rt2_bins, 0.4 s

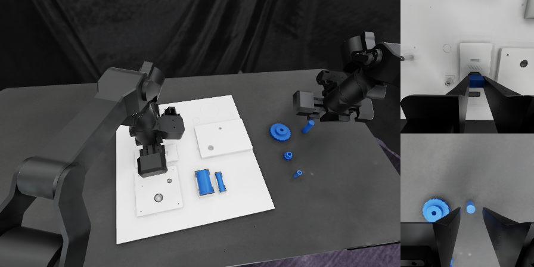R 452 -382 74, 20 -6 -98, -28 -96 0, 33. L 438 76 40, 1 -7 -100, -100 -3 0, 17. Camera 171 22 537, 51 -12 -85, -18 -98 4

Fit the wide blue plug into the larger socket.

0 128 128 128 128 128 128 154 128 128 124 128 128 128 221
